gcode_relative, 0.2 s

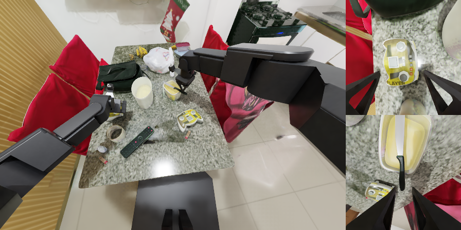R 677 -33 123, 0 0 -100, 80 -59 0, 36. L 566 363 69, 42 24 -88, 9 -97 -22, 99. Base. Camera 218 24 581, 52 1 -86, 2 -100 0

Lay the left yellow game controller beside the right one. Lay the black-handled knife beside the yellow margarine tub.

T1 G91 G1 X-0.8 Y0.3 Z-0.5 A-0.1 B0.0 C0.1 S35.5
T2 G91 G1 X-1.3 Y4.0 Z-9.2 A-0.1 B0.2 C-0.1 S100.0
